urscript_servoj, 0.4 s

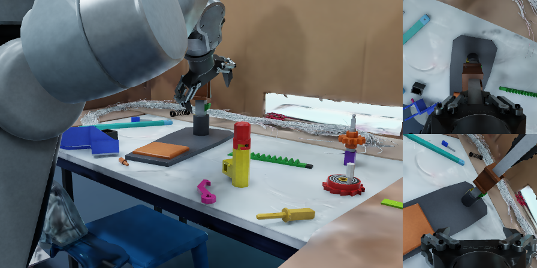R joints -70 64 8 122 -38 -33 -42, 416 -61 125, 63 39 -67, 78 -35 52, 101. L joints -43 -78 100 -60 141 33 -74, 509 49 207, -31 -14 -94, 42 -91 0, 24. Camera -270 -672 272, 71 66 -24, 68 -73 1
servoj([-1.2207, 1.1088, 0.1435, 2.1330, -0.6713, -0.5731, -0.7411]) # right
rq_move(0) # right
servoj([-0.7571, -1.3573, 1.7431, -1.0388, 2.4607, 0.5801, -1.2881]) # left
rq_move(194) # left

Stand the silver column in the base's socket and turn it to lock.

servoj([-0.7509, -1.3582, 1.7410, -1.0331, 2.4522, 0.5789, -1.2935]) # left
rq_move(163) # left
